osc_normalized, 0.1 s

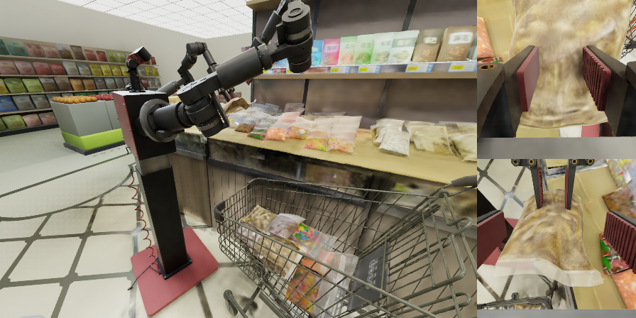R 381 -202 336, -7 61 -79, 99 12 0, 83. L 371 -138 244, 9 -63 -78, -99 -12 -1, 34. Camera -266 -973 360, 58 71 -40, 78 -63 0

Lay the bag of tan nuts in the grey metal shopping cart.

[-0.004, 0.004, -0.016, 0.000, -0.006, 0.005, -0.99, 0.000, 0.000, 0.000, 0.001, -0.004, -0.005, 1.00]
